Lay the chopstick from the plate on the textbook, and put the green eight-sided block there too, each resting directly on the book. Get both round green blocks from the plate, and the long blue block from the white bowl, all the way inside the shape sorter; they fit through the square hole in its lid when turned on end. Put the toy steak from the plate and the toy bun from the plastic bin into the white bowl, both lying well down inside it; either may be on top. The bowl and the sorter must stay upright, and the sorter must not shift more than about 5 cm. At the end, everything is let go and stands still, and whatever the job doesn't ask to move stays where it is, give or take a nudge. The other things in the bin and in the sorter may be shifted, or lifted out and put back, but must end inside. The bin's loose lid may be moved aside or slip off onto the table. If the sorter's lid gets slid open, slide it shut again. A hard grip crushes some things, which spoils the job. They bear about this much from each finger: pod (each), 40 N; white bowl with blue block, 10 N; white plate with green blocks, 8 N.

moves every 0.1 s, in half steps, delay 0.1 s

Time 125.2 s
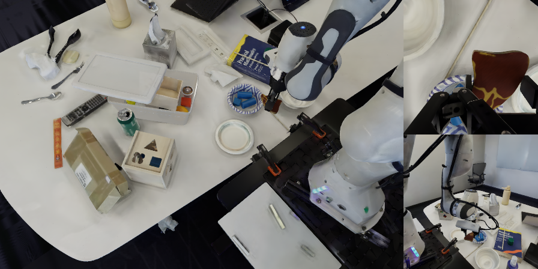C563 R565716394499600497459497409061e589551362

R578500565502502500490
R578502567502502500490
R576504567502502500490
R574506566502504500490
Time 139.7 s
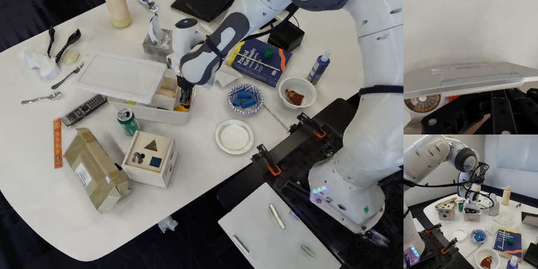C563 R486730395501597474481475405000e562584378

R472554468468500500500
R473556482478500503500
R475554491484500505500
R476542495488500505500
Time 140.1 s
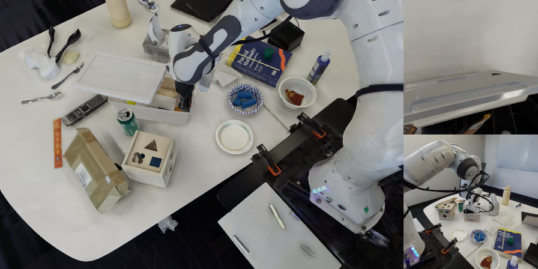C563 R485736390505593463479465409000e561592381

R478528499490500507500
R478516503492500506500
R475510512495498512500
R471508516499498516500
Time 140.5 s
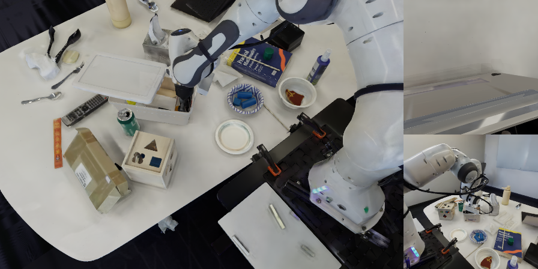C563 R485739389505592462479463409000e560595381

R467508518499500520500
R465510520501500524500
R467510520504500526500
R469510518504500528500
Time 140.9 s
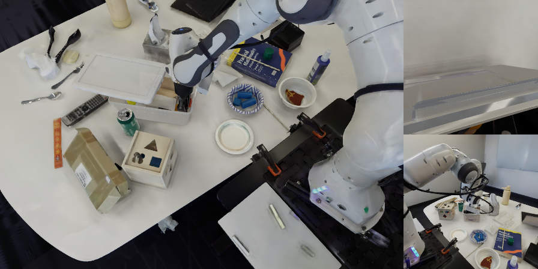C563 R483739392501593464481465408000e561595382

R475508510501500524500
R480508505499500518500
R482506501497500514500
R480504501497498512500
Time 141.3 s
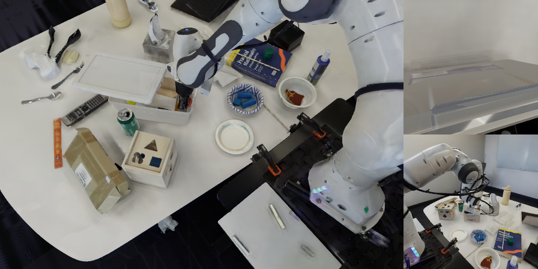C563 R482740394495594466483466408000e562595382

R480504499497498512500
R480504499497500512500
R484504501497500510500
R490504501496500506500
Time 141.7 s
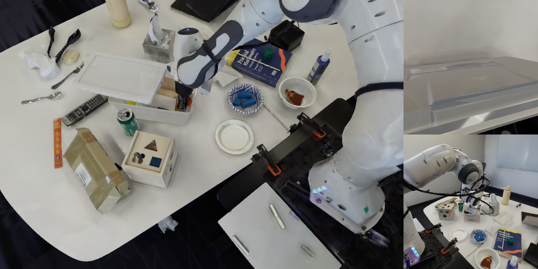C563 R480740393493594466485465408000e563596383

R494502500
R494502502
R494500502
R494500502
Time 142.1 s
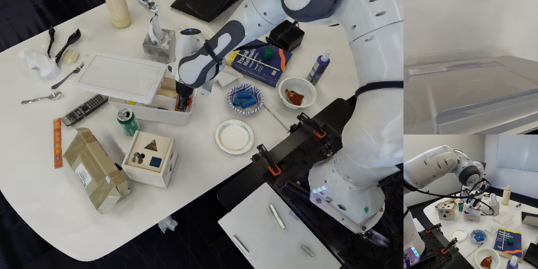C563 R480740393490593465486463408000e564597384

R496500502
hold
hold
hold
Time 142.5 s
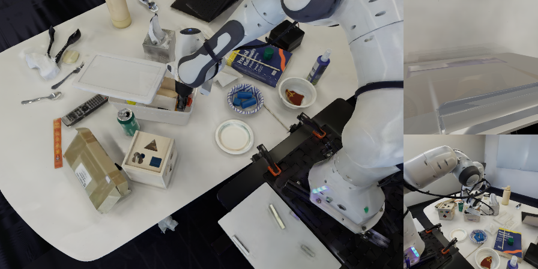C563 R479740394490593465486463408000e564598384

hold
R504478504514502507500
R507456510527502516500
R501454524541504516500
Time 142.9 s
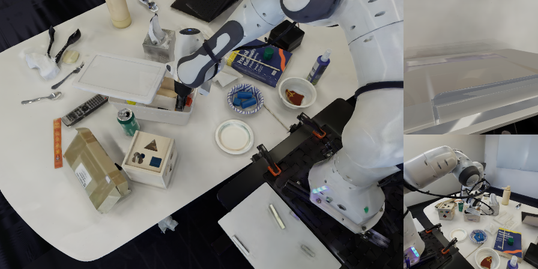C563 R477740394487593467486465407000e563597383

R504454534549504509500
R500464538548506501500
R494470534544508497500
R492474531538508496500
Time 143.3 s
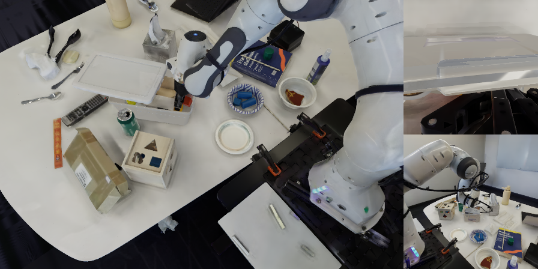C563 R475737400480597486486483402000e559591379

R494478526532508498500
R501480518522506499500
R509486511512504499521
R510490507506504500521
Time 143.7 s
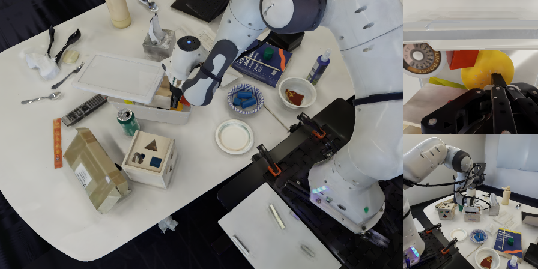C563 R472736403482598500484497401001e550588372

R512494507504504502540
R510496507504504502531
R508500505504504502540
R506504504504504502533
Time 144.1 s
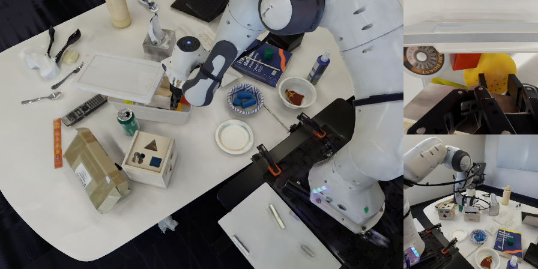C563 R472736404482598501484498401037e549588371

R504508502504504502540
R504512502502504502535
R502510500502502502525
R502508502502502502516
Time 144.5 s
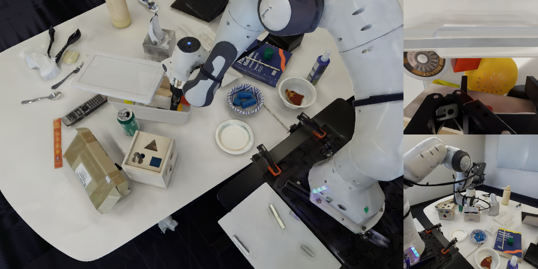C563 R472737404482598501484498401076e549588371

R502504502502502502506
R502504502
R502502502
R502502502
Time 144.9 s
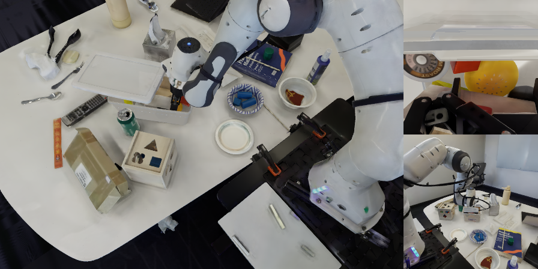C563 R472738404482598501484498401087e549588371

R502502502
hold
hold
hold
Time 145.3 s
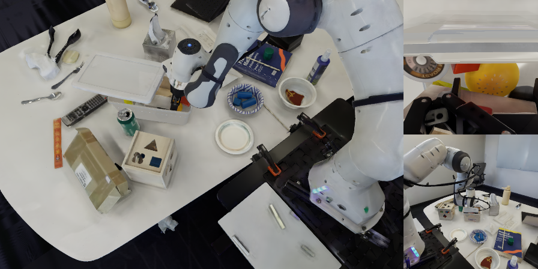C563 R472738404481598502484499401087e549589372

hold
hold
hold
hold
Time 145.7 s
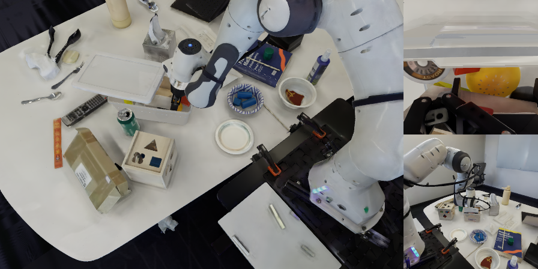C563 R472738405481598503483499401087e549589372

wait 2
R498500500502500506500
R494500504503500514500
R496508504503500516500
R500516504501500514500
R502520502500500504500
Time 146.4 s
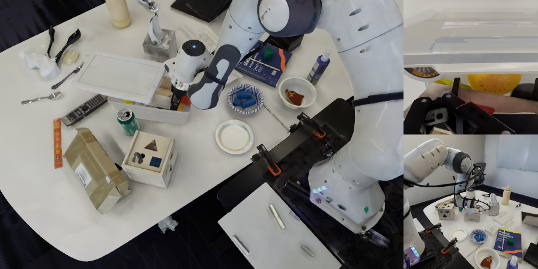C563 R471738405476597504483500401087e550590373

R504522500500500496500
R500520500500498492500
R498520504499498488500
R498524504499498484500
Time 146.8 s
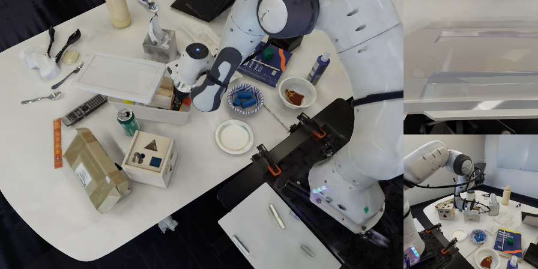C563 R472741405475597503482499402087e550592374

R498520504499498486500
R496514504499500490500
R498510504500500492500
R500508504500500492500
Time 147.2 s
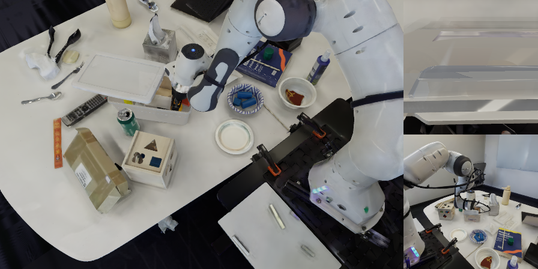C563 R472743405478598503483499401087e549594373

R502506504500500494500
R500506504500500494500
R500504502
R500504502
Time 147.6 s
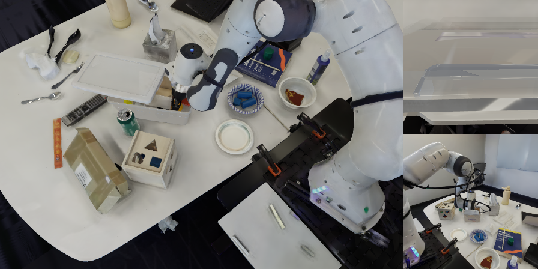C563 R472743405480598502483499401087e549594373

hold
hold
hold
hold
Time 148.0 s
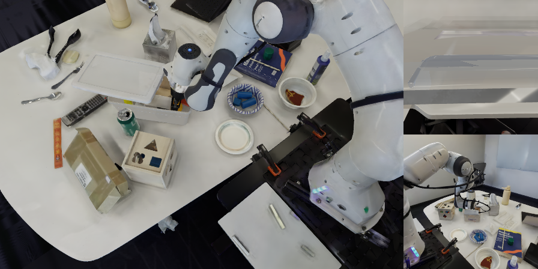C563 R472744405481598503483499402087e548594373

hold
hold
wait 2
R500500500500500500460
R500500500500500500460
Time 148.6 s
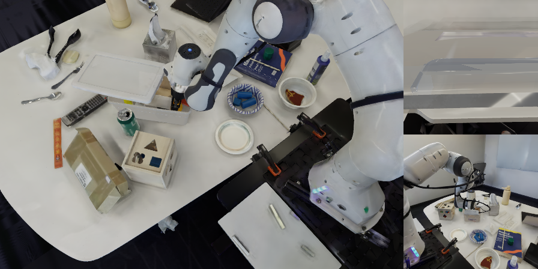C563 R472744405481598503483499402086e548594373

R500500500500500500460
R502502496500500500460
R504502496500500500460
R504502496500500500460
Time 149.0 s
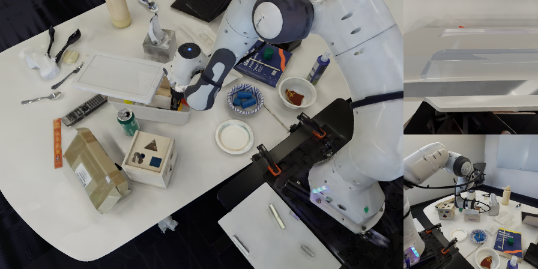C563 R472743406481598503483499402072e548594373

R504502496500500500460
R504502496
R504502496
R504502496
R504502496
R501490490
R501476484500498500490
R501464480
R501452476
